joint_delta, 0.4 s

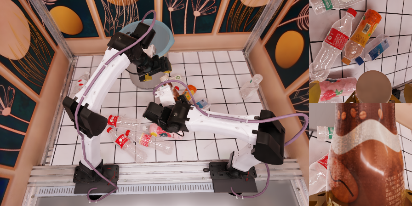R joints 67 94 71 -48 57 33, 270 -54 200, 84 -19 -51, 10 -87 49, 55. L joints -33 115 130 -79 19 -41, 350 11 278, 16 -48 -86, 2 -87 49, 78. Camera -107 26 855, 49 1 -87, -2 -100 -2

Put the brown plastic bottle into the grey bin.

R497511511513520491489 L494476480514516494501
